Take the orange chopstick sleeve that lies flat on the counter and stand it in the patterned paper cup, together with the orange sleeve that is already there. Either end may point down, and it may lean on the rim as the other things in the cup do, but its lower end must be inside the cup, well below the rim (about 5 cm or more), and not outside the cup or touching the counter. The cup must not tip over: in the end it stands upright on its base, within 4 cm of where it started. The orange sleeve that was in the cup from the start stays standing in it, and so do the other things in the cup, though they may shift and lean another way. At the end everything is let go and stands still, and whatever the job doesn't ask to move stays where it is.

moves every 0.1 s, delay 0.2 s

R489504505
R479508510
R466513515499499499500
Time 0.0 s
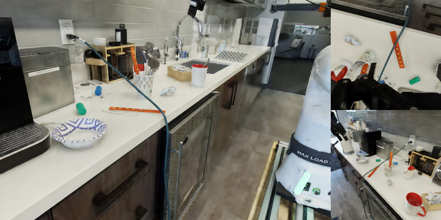C523 R519499423483594528465520409088e638453353

R457516519498498498500
R452517522497497497500
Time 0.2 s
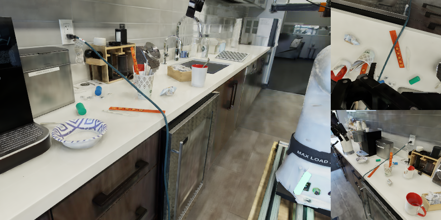C523 R517501424482594527465520408088e636452354

R450517523496496497490
R450518524496495496490
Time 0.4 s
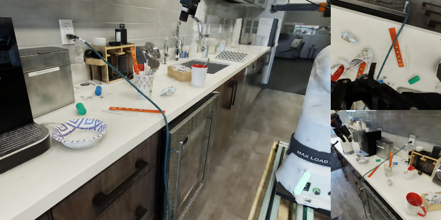C523 R511505426483595526467519408088e631449357

R450518524495495496493
R463511519496496497500
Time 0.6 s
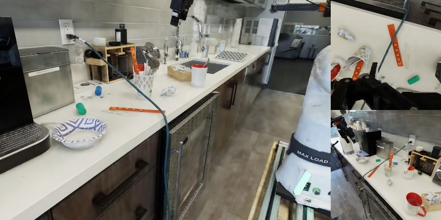C523 R505508429484596524468518407077e624445361

R463512519496495497489
R462514519495494498489
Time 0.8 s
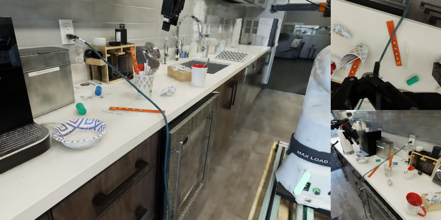C523 R499511431487597522470517406077e618443365

R458518519495494498492
R456523520494494497489
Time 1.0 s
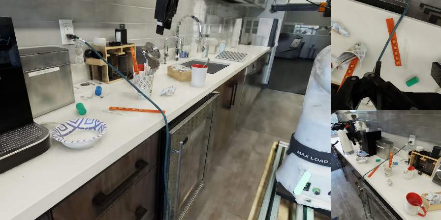C523 R495514433488597521472517405066e612442368

R454526520494493497489
R453528520493493497492
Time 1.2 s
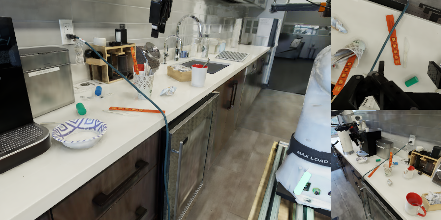C523 R491517436489598518475515404063e606441372

R454529519493493497489
R455530519493493497489
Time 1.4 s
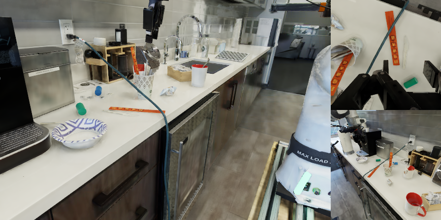C523 R485522438491598516478513403055e599441376

R456531518494493497492
R458533517494493498490
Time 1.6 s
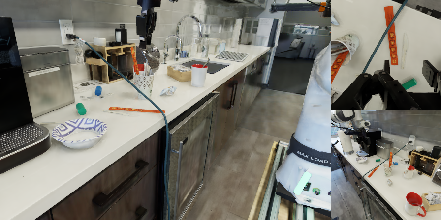C523 R480527440493599512481511402044e592442380

R459534517494494498490
R461535516494494498493
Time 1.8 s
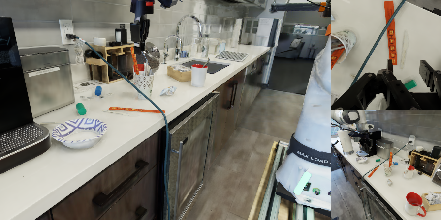C523 R476532442495599510484509402041e585443384

R463537516494494498500
R464538515494494498500
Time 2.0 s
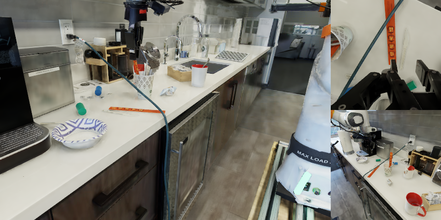C523 R471538444497600507486507401034e579445388

R465539515494494498500
R468541515496495499500
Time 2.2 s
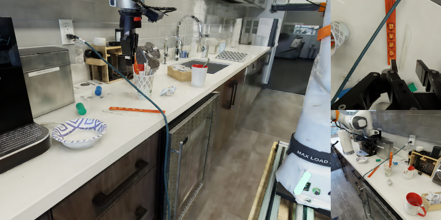C523 R467544446499600504489504401034e573448391

R470542514497496500500
R472543513497497501500
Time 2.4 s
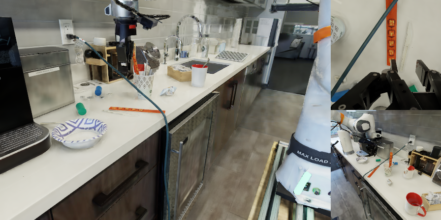C523 R464551447501600502491502400034e568451394

R476543512
R478543511
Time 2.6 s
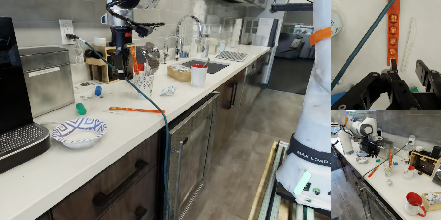C523 R461558448501600501493501400034e563454397

R481541510
R485530508
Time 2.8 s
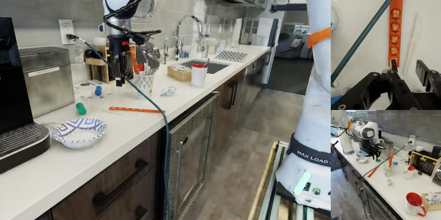C523 R458565449502600500493500400034e559457399

R488525507
R490520507
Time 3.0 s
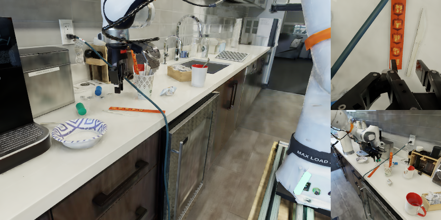C523 R457571450502600500493500400034e556460401

R491517506
R492515506
